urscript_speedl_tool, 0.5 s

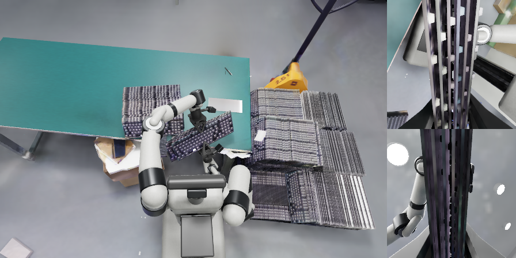R 74 1155 557, -21 -86 47, -41 51 75, 26. L 50 1081 595, 23 87 -45, 42 -50 -76, 26. Camera 1299, 1 87 49, 100 -1 0

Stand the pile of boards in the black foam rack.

speedl(in_tool([0.000, -0.002, 0.003, 0.03, 0.00, 0.00]), a=5) # right
rq_move(127) # right
speedl(in_tool([-0.001, 0.000, 0.002, 0.00, 0.00, 0.00]), a=5) # left
rq_move(255) # left
